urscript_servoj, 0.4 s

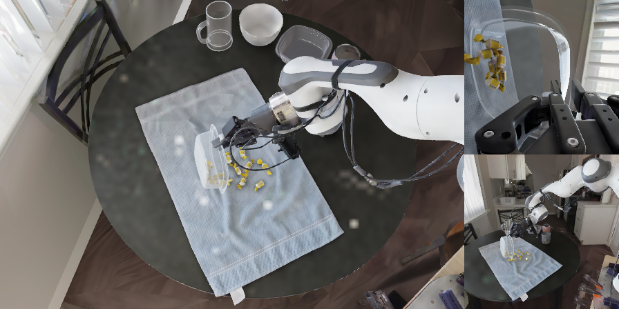R joints -32 47 31 -95 63 132 -33, 736 101 202, 33 83 -44, 20 39 90, 16. Camera 329 394 1116, 35 -29 -89, -64 -77 0
servoj([-0.5545, 0.8218, 0.5476, -1.6655, 1.0962, 2.3114, -0.5829])
rq_move(206)

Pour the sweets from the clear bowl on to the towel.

servoj([-0.5617, 0.9239, 0.5859, -1.5645, 1.1508, 2.3051, -0.6608])
rq_move(255)
